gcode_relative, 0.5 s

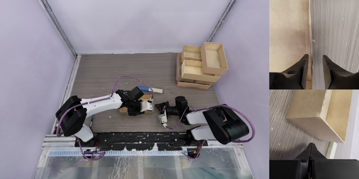R 221 -117 27, 26 87 -42, 51 24 82, 0. L 167 28 51, -3 -41 -91, -100 2 2, 27. Camera -113 16 856, 49 2 -87, 0 -100 -3

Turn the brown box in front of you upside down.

T1 G91 G1 X-1.7 Y2.3 Z-7.2 A-0.7 B0.0 C1.5 S0.0
T2 G91 G1 X19.8 Y63.6 Z44.0 A-14.8 B-32.2 C-16.1 S26.9
